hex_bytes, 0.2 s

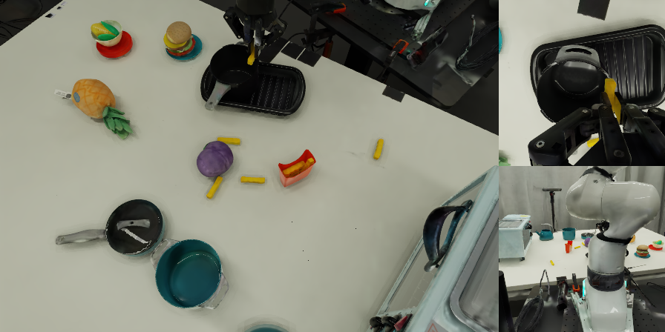R 5 533 556, -3 100 -1, 93 2 -36, 10. Camera 665, -1 89 45, 100 1 0

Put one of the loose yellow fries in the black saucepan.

7997098237F67FF919FFF
